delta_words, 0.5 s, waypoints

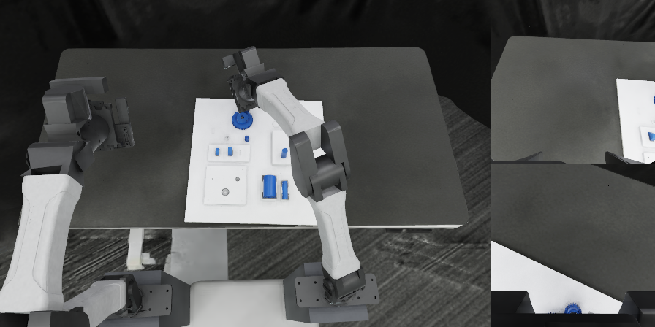R 10 877 560, -20 84 51, 92 -2 39, 32. L -290 684 364, -4 67 74, 100 -1 6, 74. Camera 909, 0 92 39, 100 -1 0

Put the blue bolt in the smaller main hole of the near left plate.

R right 42 up 46 near 35 tipnear 2 cw 5 close 6 L right 0 tipaway 0
